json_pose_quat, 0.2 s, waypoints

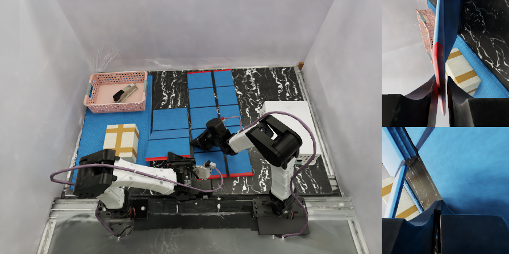R 292 25 15, 48 58 -66, -42 -51 -75, 0. L 165 100 150, 91 8 -40, -40 -1 -92, 8. Camera -200 -12 960, 52 4 -85, 0 -100 -5
{"right": {"position": [0.292, 0.025, 0.015], "rotation": [0.389, -0.857, 0.307, -0.141], "gripper": 0.000}, "left": {"position": [0.165, 0.100, 0.150], "rotation": [0.409, -0.610, 0.571, -0.366], "gripper": 0.008}}

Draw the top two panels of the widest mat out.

{"right": {"position": [0.321, 0.049, 0.034], "rotation": [0.424, -0.833, 0.317, -0.160]}, "left": {"position": [0.165, 0.098, 0.148], "rotation": [0.406, -0.611, 0.569, -0.372], "gripper": 0.000}}
